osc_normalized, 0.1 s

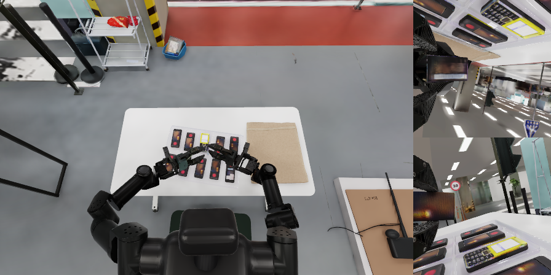R 506 9 131, 42 90 -11, -26 0 -97, 44. L 479 32 141, 47 -87 -14, 28 0 96, 61. Camera 66 -10 1243, 42 3 -91, 3 -100 -2

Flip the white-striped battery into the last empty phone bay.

[-0.012, -0.016, 0.005, -0.005, -0.003, 0.000, 0.23, -0.068, 0.109, 0.001, 0.009, -0.022, 0.003, -0.31]
